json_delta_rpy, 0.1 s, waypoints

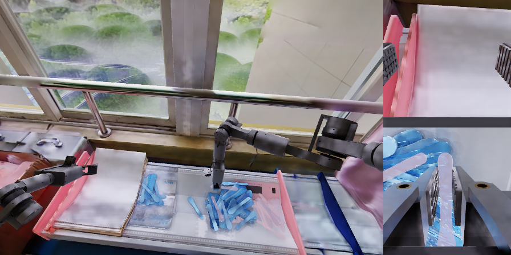R 475 -111 55, -1 -6 -100, 100 -7 0, 12. L 481 439 161, 72 0 -69, 0 -100 -1, 81. Base. Camera 58 4 808, 72 1 -69, 4 -100 3

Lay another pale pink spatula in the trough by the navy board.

{"right": {"position": {"x": 0.0, "y": 0.5, "z": -0.7}, "rotation": {"roll": -0.3, "pitch": -0.1, "yaw": -0.3}, "grip": 0.12}, "left": {"position": {"x": -0.1, "y": 0.2, "z": 0.2}, "rotation": {"roll": 0.0, "pitch": 0.0, "yaw": -0.2}}, "base": {"forward": -0.4, "left": -0.4, "turn_left": 0.0}}
